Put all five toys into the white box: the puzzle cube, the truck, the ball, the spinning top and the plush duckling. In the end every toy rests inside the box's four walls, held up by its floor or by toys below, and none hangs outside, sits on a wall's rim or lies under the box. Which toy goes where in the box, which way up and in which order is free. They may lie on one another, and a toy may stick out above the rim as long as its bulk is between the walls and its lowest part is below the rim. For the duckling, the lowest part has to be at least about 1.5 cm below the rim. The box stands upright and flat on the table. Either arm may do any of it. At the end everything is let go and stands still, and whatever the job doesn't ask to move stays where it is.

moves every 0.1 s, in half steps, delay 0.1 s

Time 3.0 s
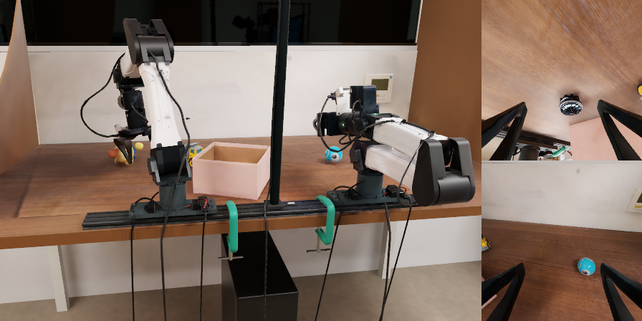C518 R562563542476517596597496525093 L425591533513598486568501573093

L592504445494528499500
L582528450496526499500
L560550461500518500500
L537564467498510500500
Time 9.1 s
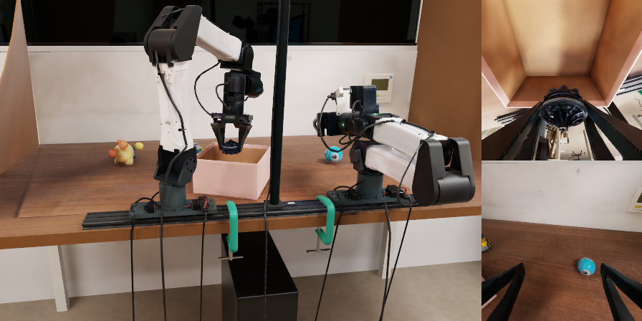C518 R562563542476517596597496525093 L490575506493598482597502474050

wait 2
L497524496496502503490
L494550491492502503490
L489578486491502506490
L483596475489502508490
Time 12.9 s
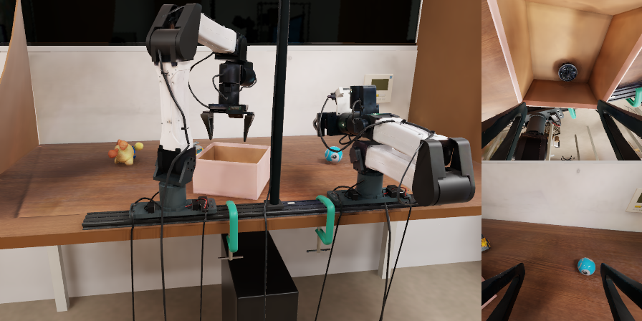C518 R562563542476517596597496525093 L487570516496599485599502489092

L418472639518412509500
L414480642518408509500
L414494640516406507500
L414506640515406505500
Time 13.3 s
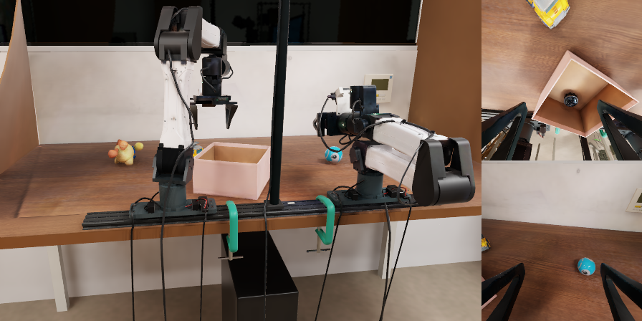C518 R562563542476517596597496525093 L474568539498600490594505533092

L418520631515410503500
L425528623514414501500
L437528601513426502500
L446526585510436500500
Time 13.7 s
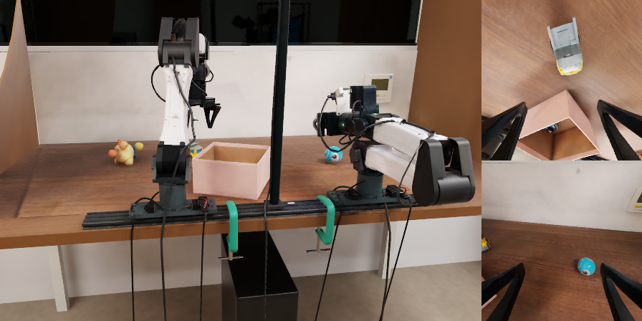C518 R562563542476517596597496525093 L462574560500600495571504570092

L459518556506452501500
L468514538504462501500
L480502522504474501500
L485492519506482501500
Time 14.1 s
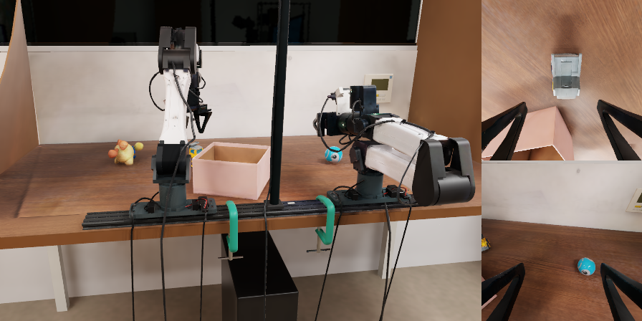C518 R562563542476517596597496525093 L457580567500600494554505584092

L487486517508488501500
L487486517508490501500
L488486514506492501500
L488486512506492501500
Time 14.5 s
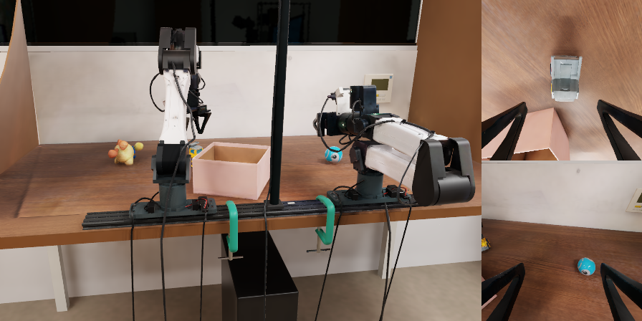C518 R562563542476517596597496525093 L456581568500600495551504586092

L490488510504494501500
L493492505
L497494505
hold
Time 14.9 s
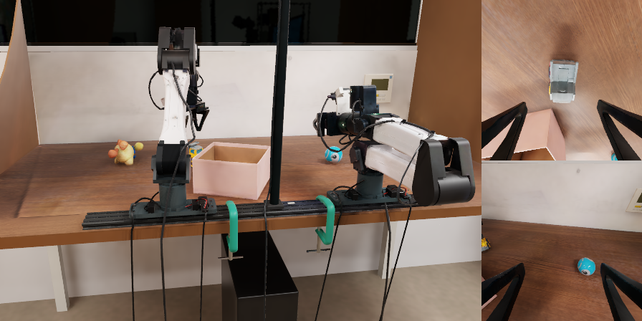C518 R562563542476517596597496525093 L455579570500600498549502587092

hold
L500504498
L500504498
hold
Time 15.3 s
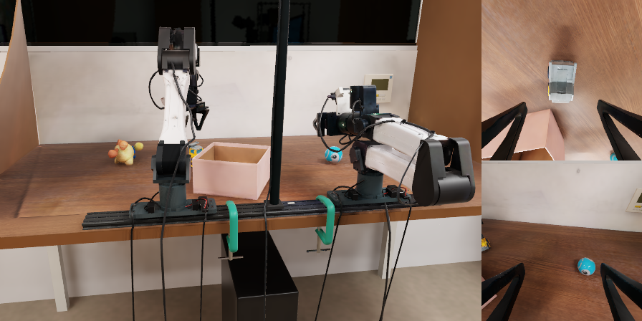C518 R562563542476517596597496525093 L455579570500600498549502587092

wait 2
L499524492496506499500
L499548486492512499500
L499574482490514500500
L498590480490516500500
L499582482492512499500
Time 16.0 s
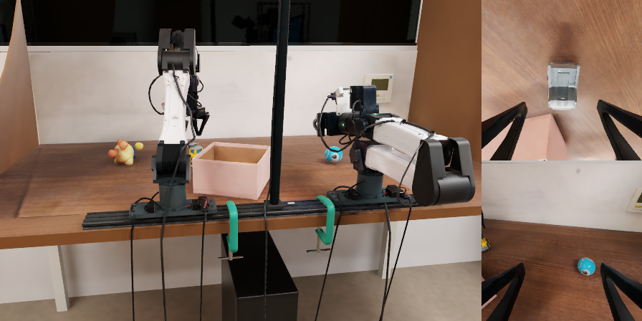C518 R562563542476517596597496525093 L455585570500600497551503586092

L499568484494510499500
L499542494500506498500
L498524500502506500500
L498516498
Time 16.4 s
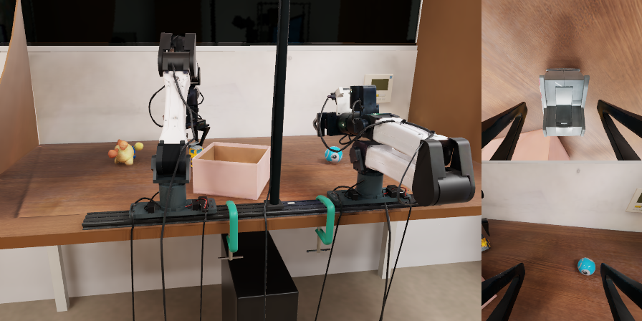C518 R562563542476517596597496525093 L455594570500600498554502584092

L501514492
L500514490
L500514490
L500514490
L500514490
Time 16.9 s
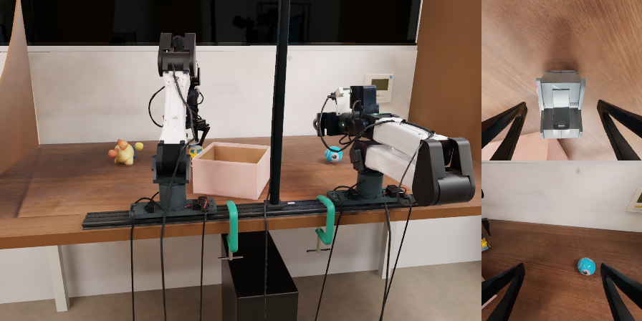C518 R562563542476517596597496525093 L455594571500600499554501584092

L500512490498502498460
L499506494498502498460
L499502496500500500460
L500500500500500500460
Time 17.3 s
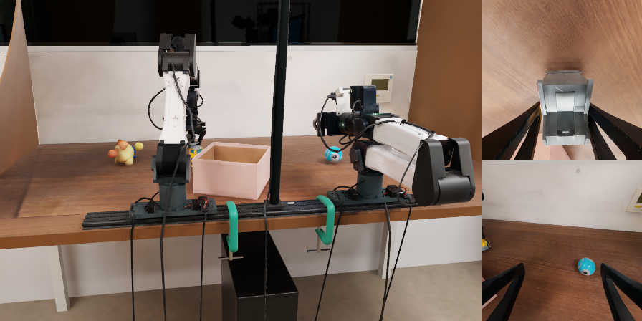C518 R562563542476517596597496525093 L455596570500600497555502583049

L502500498500500500460
L502500500500500500460
L502500500500500500460
hold
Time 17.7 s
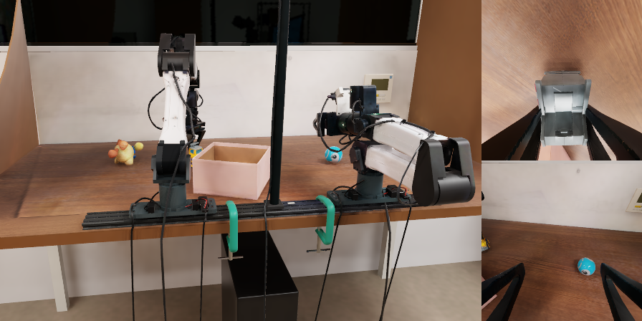C518 R562563542476517596597496525093 L455596570500600497555502583044

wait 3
L501470508504500499490
L501442516508500501490
L501402518510500500490
L501366526514500499490
L510344508514510499490
L521336490512520500490
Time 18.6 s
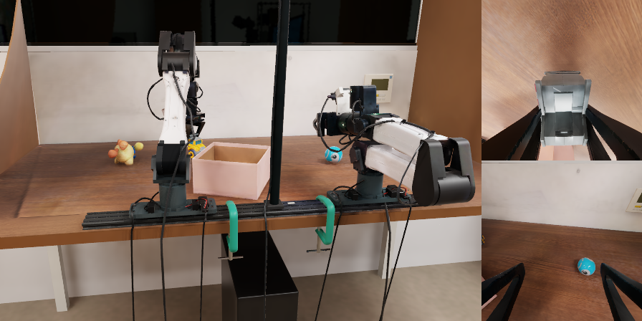C518 R562563542476517596597496525093 L454585568500600493556506583044

L540344464514546499490
L563350454520566496490
L578378437522586496490
L582408428520594496490
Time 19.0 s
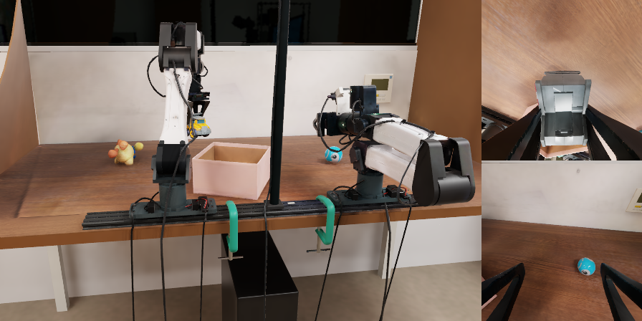C518 R562563542476517596597496525093 L460567560499600491572507569044

L582444412512598498490
L582470412508600499490
L573496411504596497490
L567510411504592497490
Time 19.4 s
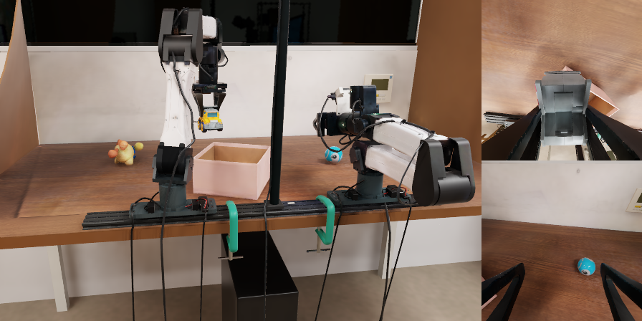C518 R562563542476517596597496525093 L475561545498600495596503526044

L555518423504578497490
L547518435504568497490
L538506463508550497490
L531496482511538496490
